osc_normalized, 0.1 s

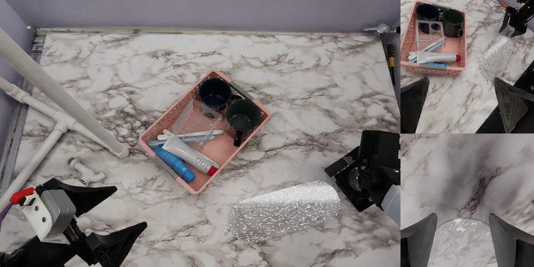R 280 -367 25, 24 -30 -92, -81 -58 -2, 69. L 187 133 272, 68 -71 -20, -66 -71 27, 86. Camera 148 0 756, 34 1 -94, 2 -100 0

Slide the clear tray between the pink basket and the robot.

[0.000, -0.001, 0.004, 0.000, 0.000, 0.000, -0.62, 0.000, 0.000, 0.000, 0.000, 0.000, 0.000, -1.00]
